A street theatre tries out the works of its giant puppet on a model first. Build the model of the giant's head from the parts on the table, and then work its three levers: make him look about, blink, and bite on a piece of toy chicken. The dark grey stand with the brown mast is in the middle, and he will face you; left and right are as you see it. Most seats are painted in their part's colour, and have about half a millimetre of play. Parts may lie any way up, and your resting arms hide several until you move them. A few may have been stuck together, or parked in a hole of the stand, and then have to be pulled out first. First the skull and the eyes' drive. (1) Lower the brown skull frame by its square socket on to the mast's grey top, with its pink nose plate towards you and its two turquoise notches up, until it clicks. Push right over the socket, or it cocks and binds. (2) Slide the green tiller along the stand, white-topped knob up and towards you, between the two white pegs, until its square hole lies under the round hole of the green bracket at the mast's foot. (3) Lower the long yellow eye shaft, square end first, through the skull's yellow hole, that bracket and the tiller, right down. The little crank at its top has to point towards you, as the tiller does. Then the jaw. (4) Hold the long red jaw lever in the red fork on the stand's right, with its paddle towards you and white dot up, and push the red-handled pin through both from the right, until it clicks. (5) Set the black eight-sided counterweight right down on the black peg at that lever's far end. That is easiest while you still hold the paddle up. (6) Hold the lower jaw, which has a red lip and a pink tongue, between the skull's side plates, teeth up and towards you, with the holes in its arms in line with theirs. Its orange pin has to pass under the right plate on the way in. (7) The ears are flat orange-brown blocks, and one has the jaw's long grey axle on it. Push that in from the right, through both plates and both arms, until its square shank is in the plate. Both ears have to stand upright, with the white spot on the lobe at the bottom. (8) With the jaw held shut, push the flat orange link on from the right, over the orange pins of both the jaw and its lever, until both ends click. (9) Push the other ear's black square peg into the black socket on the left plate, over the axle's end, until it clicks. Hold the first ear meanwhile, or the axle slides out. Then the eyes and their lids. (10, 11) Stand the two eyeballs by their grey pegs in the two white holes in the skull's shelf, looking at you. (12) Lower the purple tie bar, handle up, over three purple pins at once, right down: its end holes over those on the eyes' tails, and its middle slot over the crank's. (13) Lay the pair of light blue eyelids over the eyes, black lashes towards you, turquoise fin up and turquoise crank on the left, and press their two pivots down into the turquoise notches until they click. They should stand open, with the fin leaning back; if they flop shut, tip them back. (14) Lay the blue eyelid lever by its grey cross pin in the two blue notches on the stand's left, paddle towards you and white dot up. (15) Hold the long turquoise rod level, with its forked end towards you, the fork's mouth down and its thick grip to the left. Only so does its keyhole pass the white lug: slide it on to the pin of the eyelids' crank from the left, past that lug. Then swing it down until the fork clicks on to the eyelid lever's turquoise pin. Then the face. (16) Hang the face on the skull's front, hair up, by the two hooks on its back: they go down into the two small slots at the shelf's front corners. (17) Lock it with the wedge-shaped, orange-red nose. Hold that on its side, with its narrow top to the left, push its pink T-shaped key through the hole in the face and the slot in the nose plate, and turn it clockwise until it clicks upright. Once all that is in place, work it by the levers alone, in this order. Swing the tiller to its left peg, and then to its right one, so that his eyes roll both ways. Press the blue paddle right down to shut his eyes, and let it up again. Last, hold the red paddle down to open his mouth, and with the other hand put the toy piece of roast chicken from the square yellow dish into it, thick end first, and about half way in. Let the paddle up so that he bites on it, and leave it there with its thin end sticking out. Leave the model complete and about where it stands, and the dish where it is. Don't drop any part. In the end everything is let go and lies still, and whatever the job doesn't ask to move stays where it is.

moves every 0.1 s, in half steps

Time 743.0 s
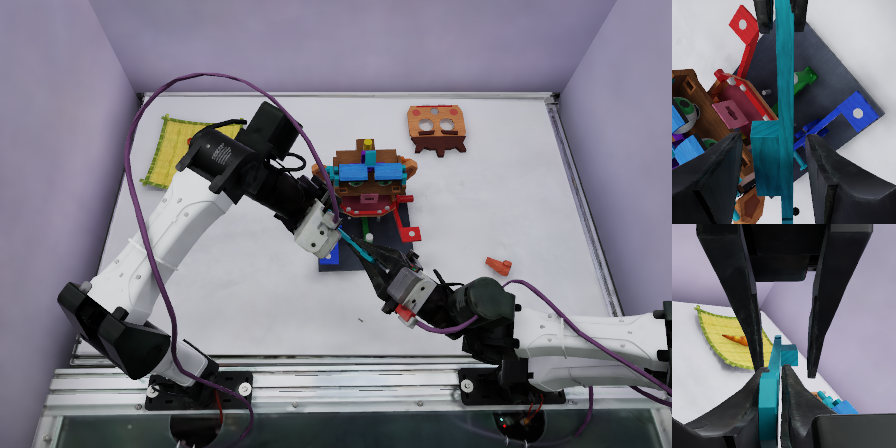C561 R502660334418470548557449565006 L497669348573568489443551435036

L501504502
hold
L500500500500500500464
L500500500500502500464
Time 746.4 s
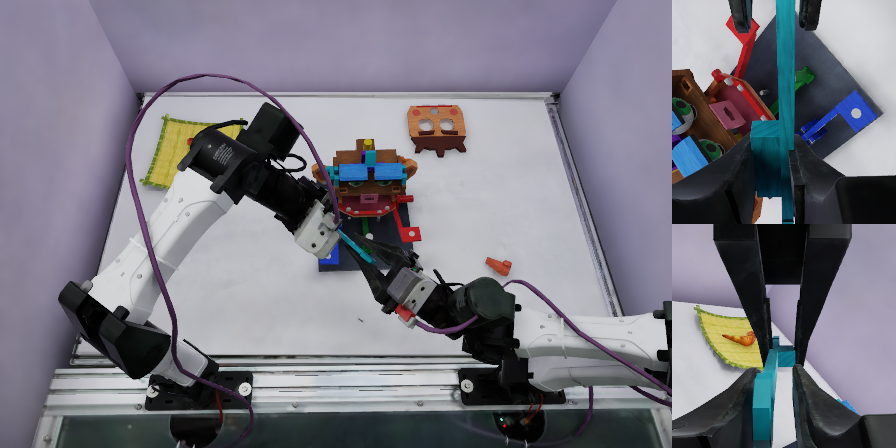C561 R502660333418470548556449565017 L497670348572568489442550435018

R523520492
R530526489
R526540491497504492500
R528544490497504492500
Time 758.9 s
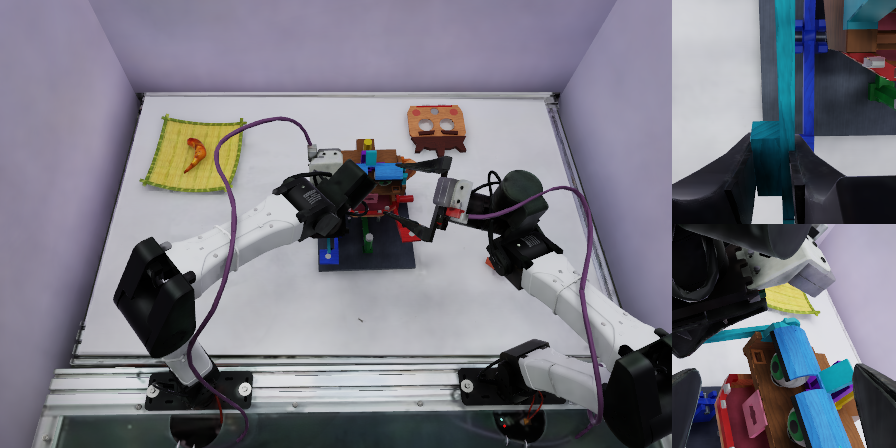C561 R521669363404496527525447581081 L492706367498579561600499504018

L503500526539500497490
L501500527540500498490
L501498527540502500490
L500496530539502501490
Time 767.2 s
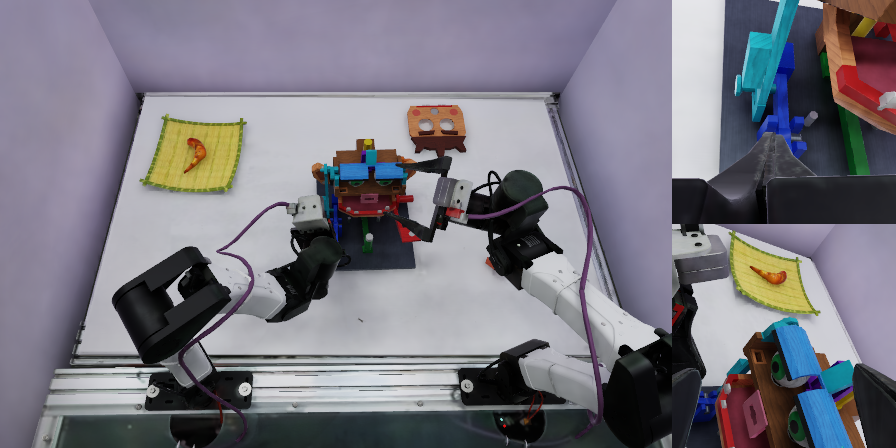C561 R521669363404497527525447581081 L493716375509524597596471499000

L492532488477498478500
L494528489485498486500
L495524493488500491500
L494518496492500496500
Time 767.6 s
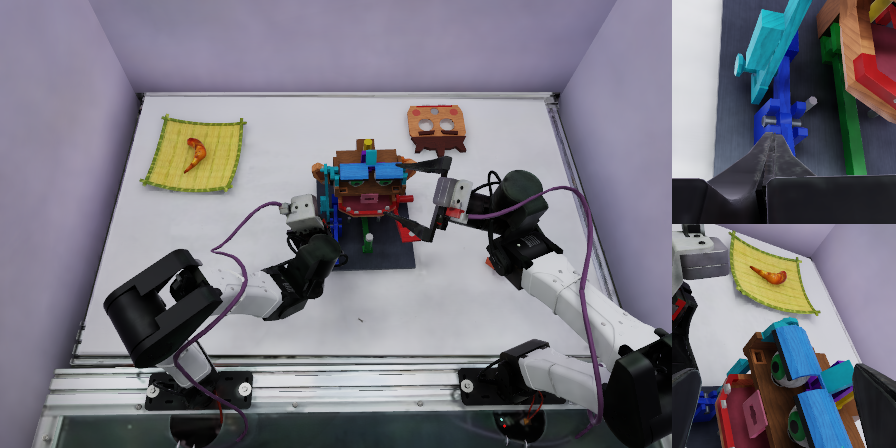C561 R521669363404497527525447581081 L493718374510530595593465501000

L495514498
L493512498
L493510498
L494508500
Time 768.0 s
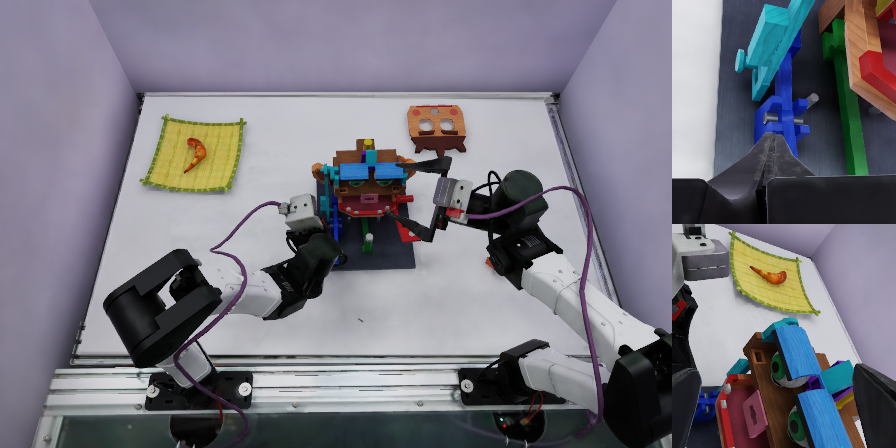C561 R521669363404497527525447581081 L493719374511531594593464502000

L495508498
L497506497
L497506497
L497506497
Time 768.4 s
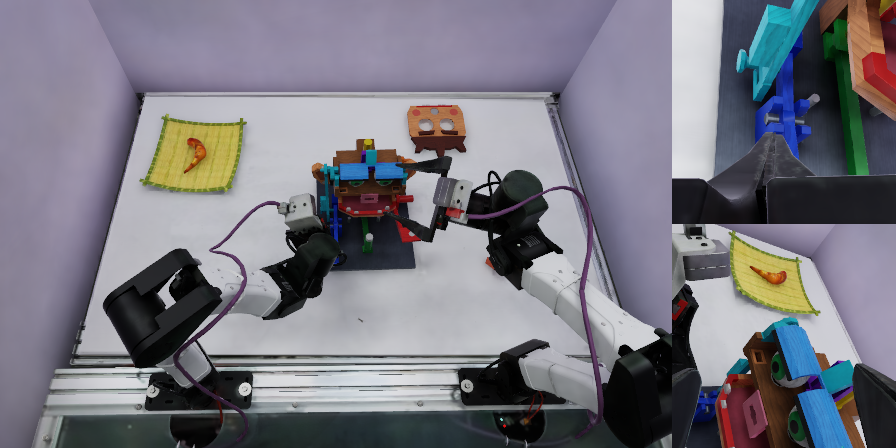C561 R521669363404497527525447581081 L493719374510532594593463502000

L497506497
L497504497
hold
hold
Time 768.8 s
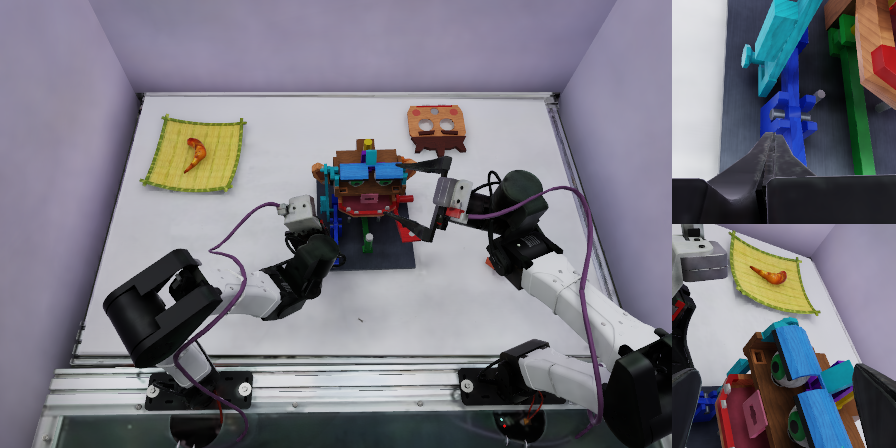C561 R521669363404497527525447581081 L492720373510532594593464502000

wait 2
L502498506
L502500512500502500500
L502500512
L502500518
L505498520
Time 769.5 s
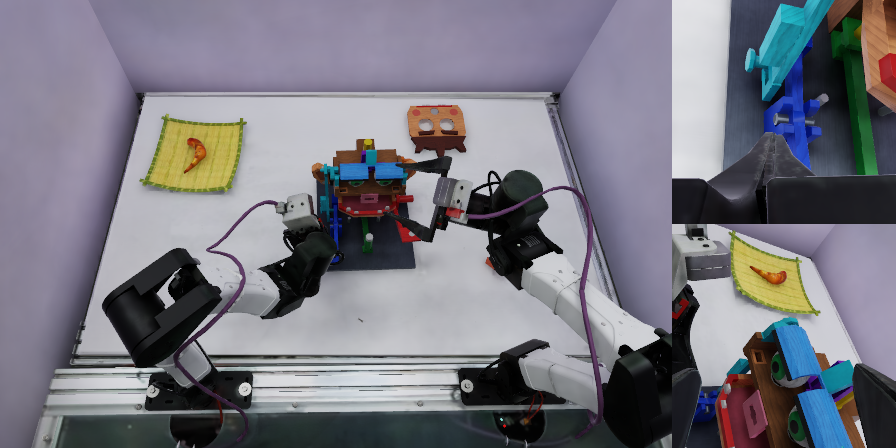C561 R521669363404497527525447581081 L491720374510533594593463503000

L507498521
L509498524
L512496528
L515492529
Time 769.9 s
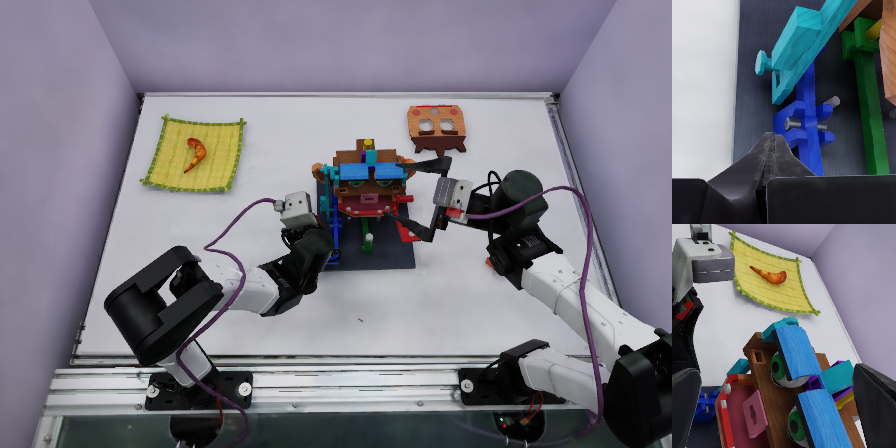C561 R521669363404497527525447581081 L490722376510535593593465503000

L518486532506502498500
L521480535508502497500
L521480535508502497500
L519480536508502497500
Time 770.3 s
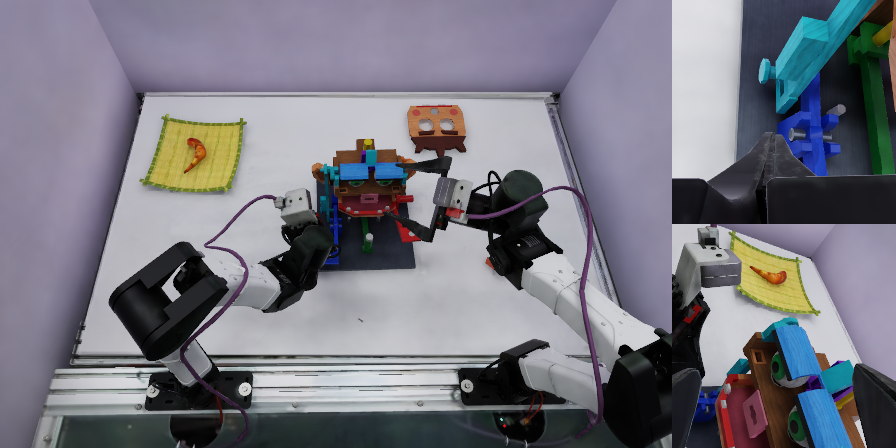C561 R521669363404497527525447581081 L490723378509535593594465504000

L519478536508502497500
L519478536508502497500
L519478536508502497500
L520480538508502497500
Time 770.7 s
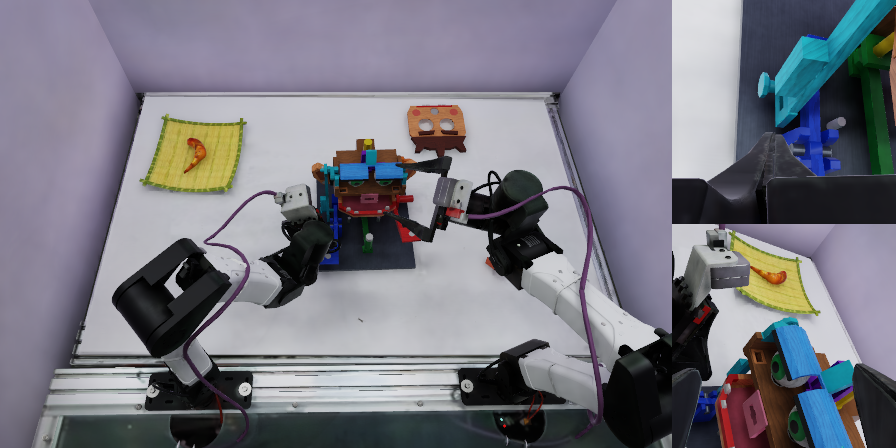C561 R521669363404497527525447581081 L490723380509535593594465504000

L519480536508502497500
L520480538508502497500
L518478538508502497500
L519478536508502497500
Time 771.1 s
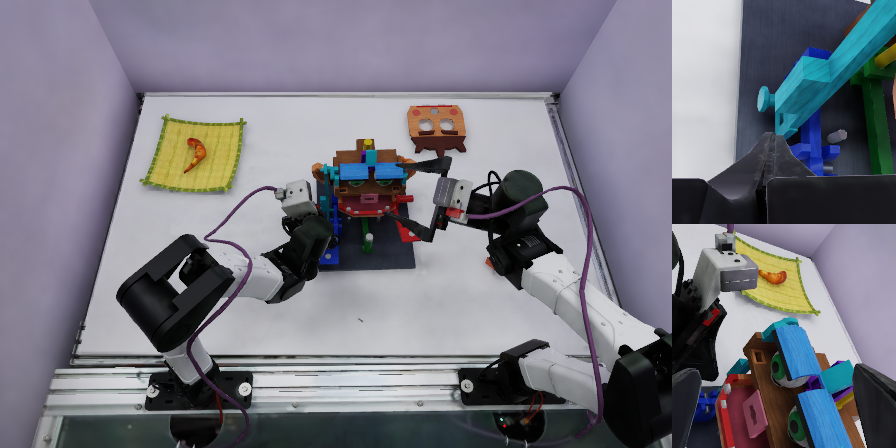C561 R521669363404497527525447581081 L490723382509535593594465504000

L517478536508502497500
L517480536508502497500
L517480534508502497500
L515480531508502497500
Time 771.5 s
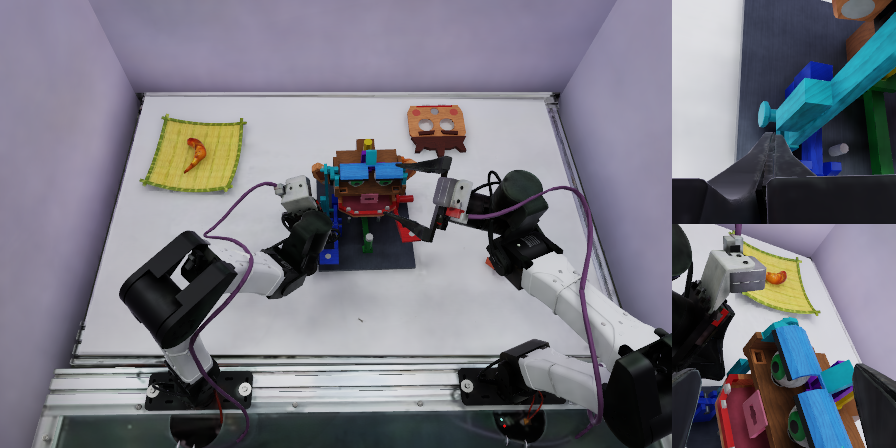C561 R521669363404497527525447581081 L489723385509535593594465504000

L518480526508502497500
L519478523508502497500
L519478523508502497500
L519480523508502497500
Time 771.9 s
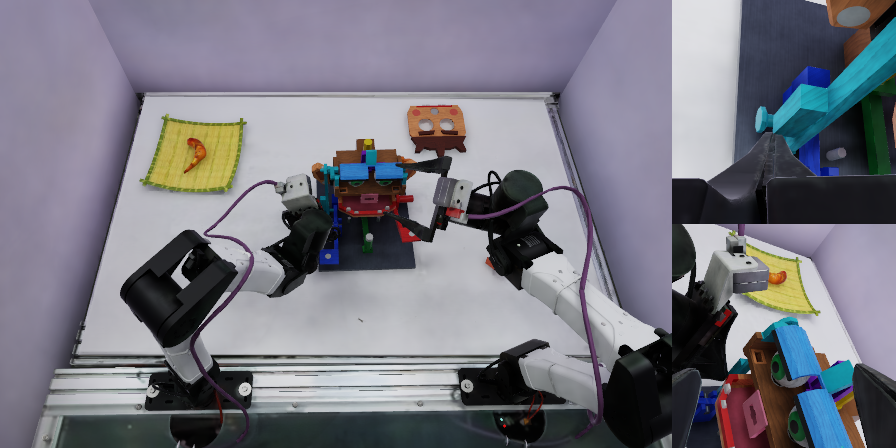C561 R521669363404497527525447581081 L490722386509535593594465504000

L515482518508502497500
L508486512506500498500
L508486510505500496500
L505486509505500496500
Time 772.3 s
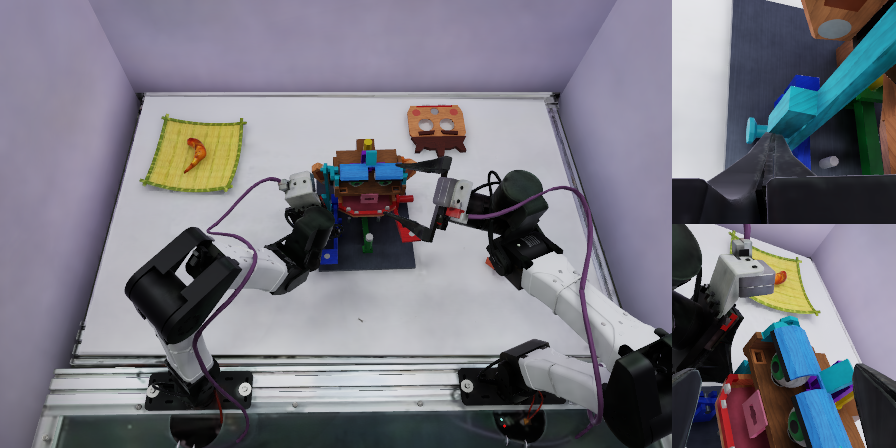C561 R521669363404497527525447581081 L491722387510534594594465503000

L505488507
L501490504
L501490504
L500500500500500500500
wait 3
L499492504503498497500
L500484506504496494500
L500480511506494494500
L498476513508494493500
L497474514508492493500
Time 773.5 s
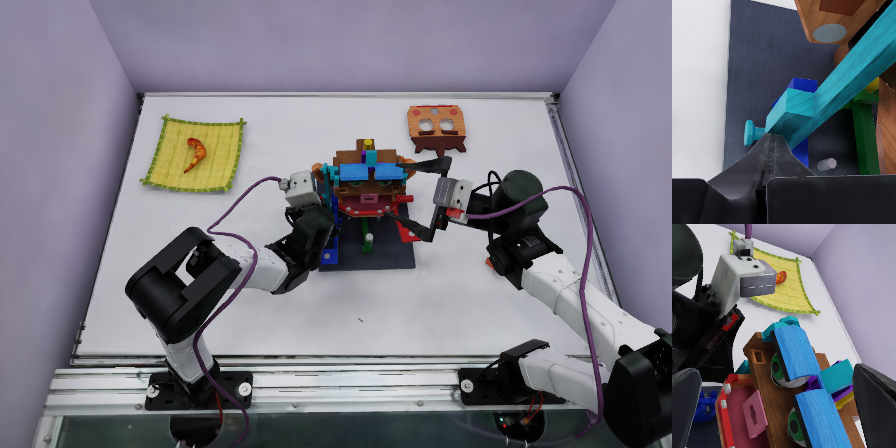C561 R521669363404497527525447581081 L491721388510533594594465502000

L495472517508492493500
L497478514507492495500
L497478514507494495500
L498484511505494496500
L498488507503496497500
L501494504501498497500
L503498501499498498500
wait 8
L507500478499500496500
L512502455499502492500
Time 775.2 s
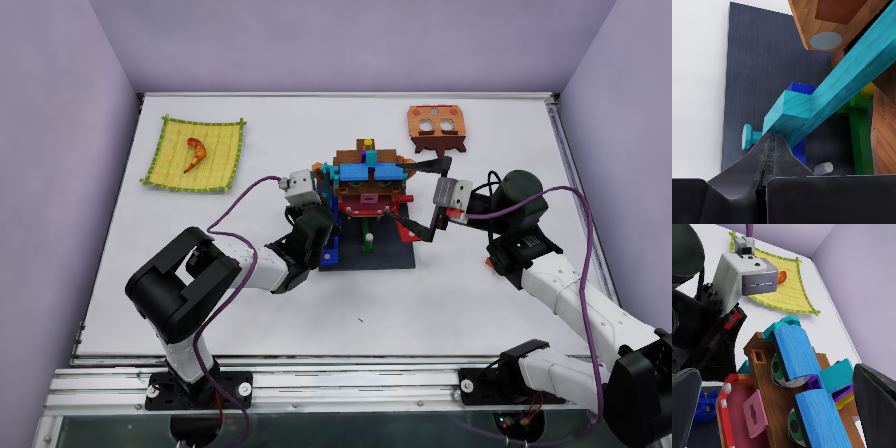C561 R521669363404497527525447581081 L492721388510532594593465502000

L503500454496500482500
L489500457495498474500
L473506465490496472540
L467520467485498471540
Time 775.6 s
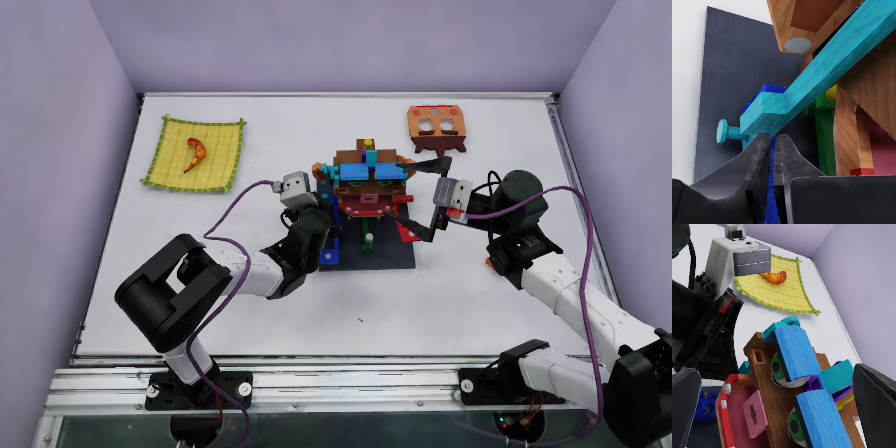C561 R521669363404497527525447581081 L493716386514528595588452501022

L463530469481498471540
L464534466480500469540
L468532463478500463540
L467528461479500459528
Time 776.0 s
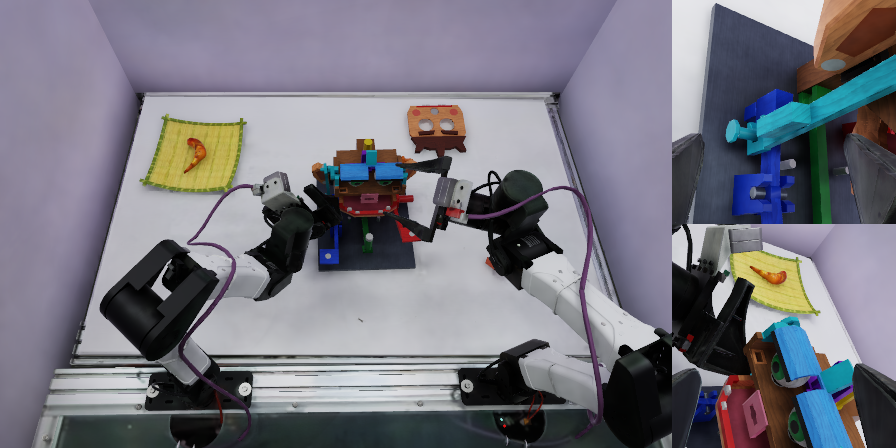C561 R521669363404497527525447581081 L488715386517528594578438505079

L467524456475502449505
L470522451473502442500
L459522445471502432500
L449522440469500426500
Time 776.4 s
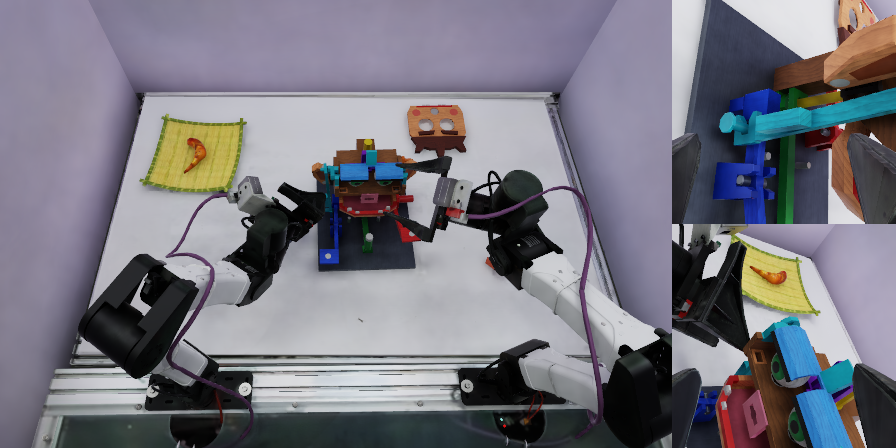C561 R521669363404497527525447581081 L482712383524527593557418510081

L438524433466496423500
L438522429466496423500
L457524433471498436500
L471534438474502450500
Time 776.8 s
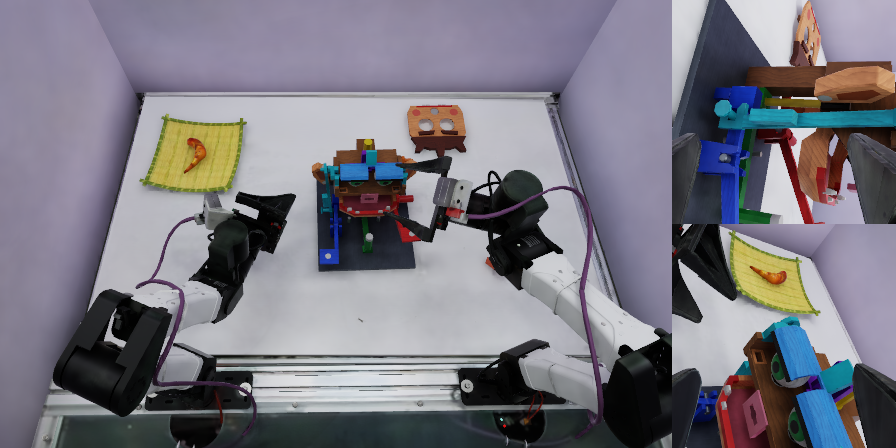C561 R521669363404497527525447581081 L471709378527524593525405518081

L491544450477504470500
L500546460477506483500
L502544465480506492500
L501544468482504496500
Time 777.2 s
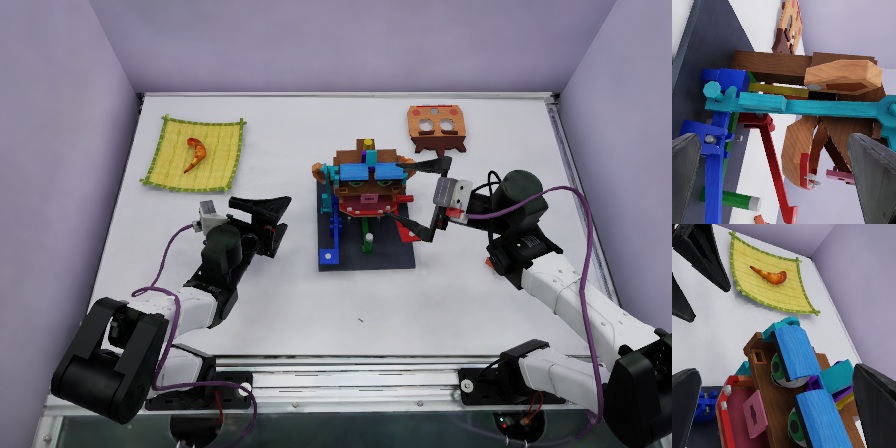C561 R521669363404497527525447581081 L471708377531524592516403520081

L498546471483502500500
L498550471483502500500
L497546474484502502500
L499536479488502502500
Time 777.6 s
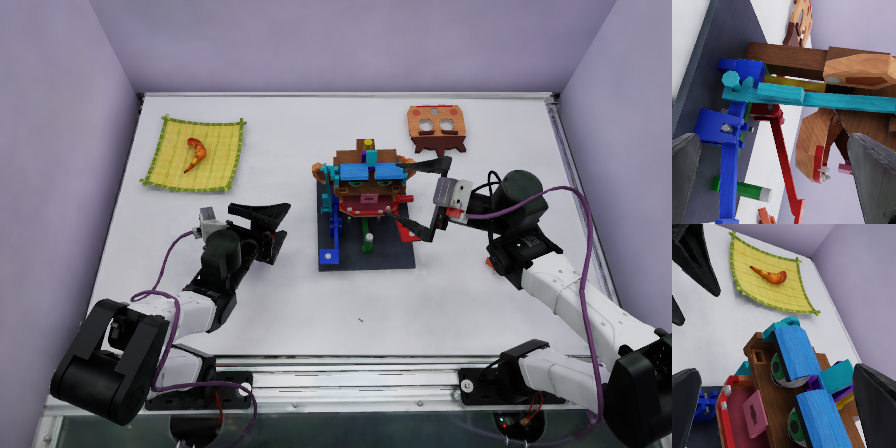C561 R521669363404497527525447581081 L470712374532527591515404523081

L500520489492502503500
L501510496
L501506497
hold
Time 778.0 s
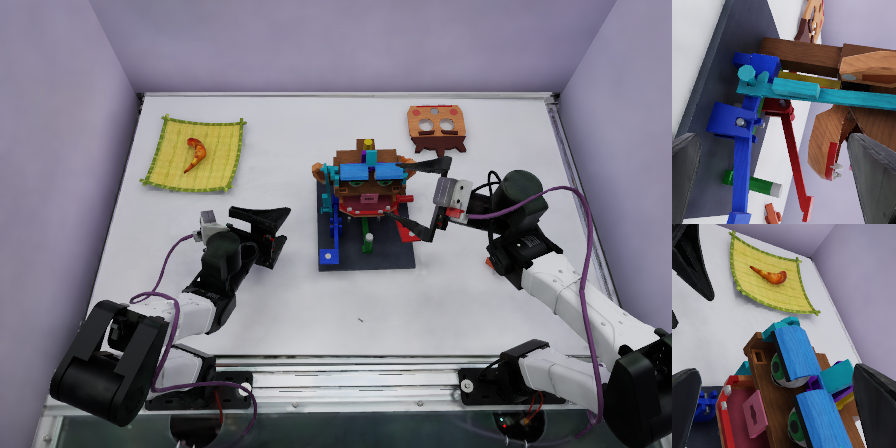C561 R521669363404497527525447581081 L470714373532530590516405527081

hold
hold
hold
R510512535478518499460
R518524568457536498460
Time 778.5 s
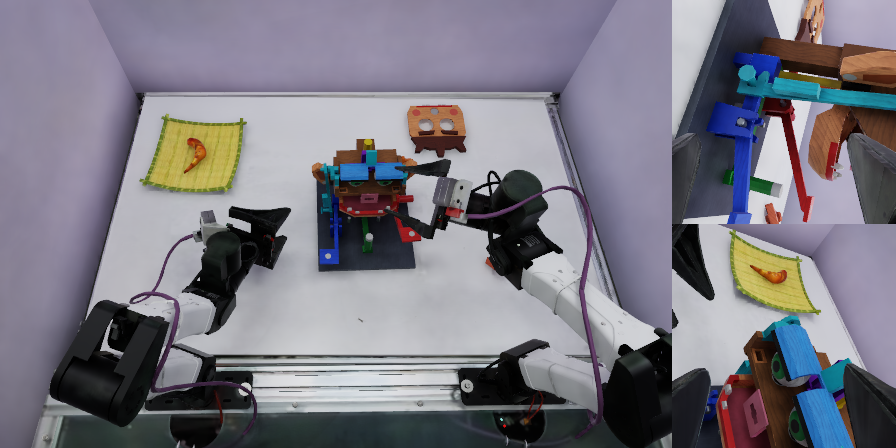C561 R521670365404498529526449582057 L470714373532531590516405527081

R529522615440556498463
R538510648432570499491
R548508657432576501494
R556516650434578500500
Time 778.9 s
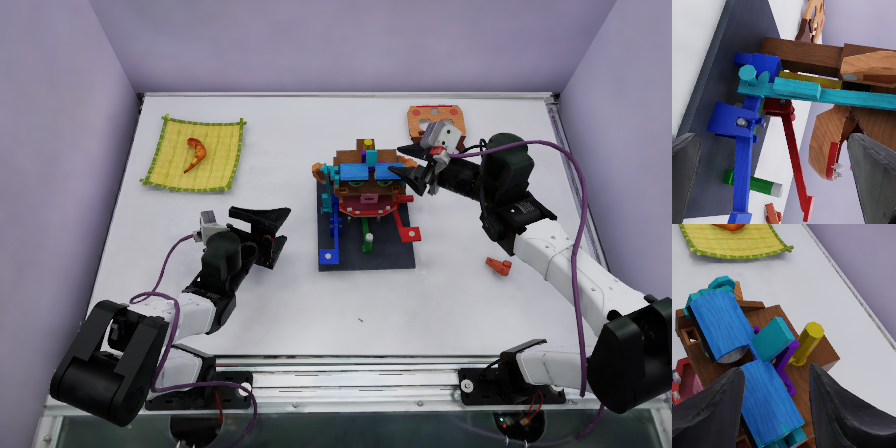C561 R523670382414509550545467583034 L470714373532531590516405527081

R562532643439578501500
R566540642443576501500
R568552643450572503500
R571564645456568501500
